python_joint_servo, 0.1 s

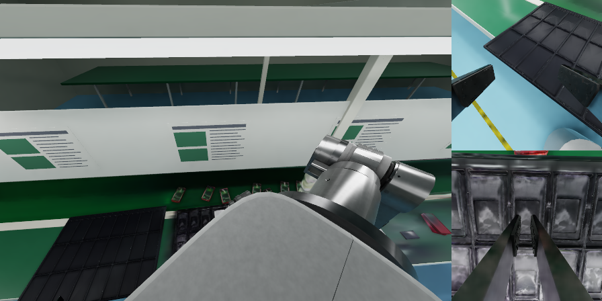R joints 90 -101 -77 -96 -18 76 23, 326 -357 38, 25 -18 -95, -59 -81 0, 13. L joints -80 -90 103 -101 16 46 -19, 548 419 98, 73 0 -69, 2 -100 1, 94. Torso joints 400. Base. Head -45 41. Camera 41 -41 942, 53 -54 -66, -71 -71 0
right.servo_j([1.566, -1.766, -1.347, -1.669, -0.312, 1.333, 0.402])
right.gripper.move(0.013)
left.servo_j([-1.397, -1.573, 1.802, -1.761, 0.277, 0.807, -0.340])
left.gripper.move(0.094)
torso.move(0.400)
base.move(0.000, 0.000, 0.000)
head.move(-0.783, 0.717)

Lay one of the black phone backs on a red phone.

right.servo_j([1.572, -1.762, -1.345, -1.662, -0.312, 1.333, 0.402])
head.move(-0.781, 0.717)
